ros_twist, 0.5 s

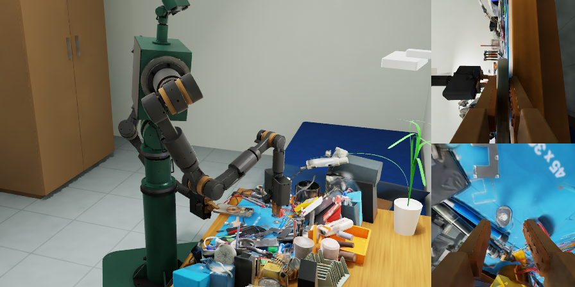R 410 -230 48, 0 0 -100, -10 100 0, 27. L 213 -89 10, 43 -90 0, 0 0 -100, 8. Base. Head -30 60. Camera -167 -1791 922, 20 92 -34, 98 -22 0

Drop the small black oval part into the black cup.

right_twist: {linear: {x: 0.005, y: 0.005, z: -0.016}, angular: {x: 0.00, y: 0.00, z: -0.03}}
right_gripper: {position: 0.027}
left_twist: {linear: {x: 0.000, y: 0.000, z: 0.000}, angular: {x: 0.00, y: 0.00, z: 0.00}}
left_gripper: {position: 0.000}
cmd_vel: {linear: {x: 0.000, y: 0.000}, angular: {z: 0.000}}
head: {pan: 0.00, tilt: 0.00}
